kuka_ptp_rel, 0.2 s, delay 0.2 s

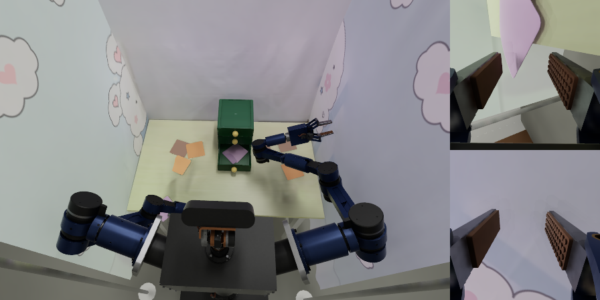R joints 157 -90 38 6 -134 0, 526 -457 342, 12 -95 27, -45 -30 -84, 46. L joints 42 124 -37 -48 125 -88, 203 263 6, 3 91 -42, -1 -42 -91, 45. Camera -187 -29 1282, 52 3 -85, 4 -100 -1

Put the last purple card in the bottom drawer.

R: GRIP(45.1)
L: PTP_REL {A1 0.46, A2 -1.99, A3 -2.58, A4 0.01, A5 0.32, A6 -0.66}
